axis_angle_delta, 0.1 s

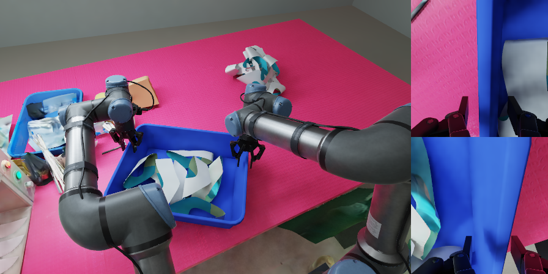R 497 -303 126, -38 28 -88, -59 -81 0, 45. L 788 95 125, -15 12 -98, -59 -80 -1, 46. Camera 48 98 943, 60 -30 -74, -45 -90 0

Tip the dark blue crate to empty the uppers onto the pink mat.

right position: 0.0 -0.1 -0.9; rotation: 0.46 0.89 0.00 1.7; gripper: 4.6
left position: 0.0 -0.1 -0.9; rotation: 0.50 0.82 0.28 2.0; gripper: 4.6
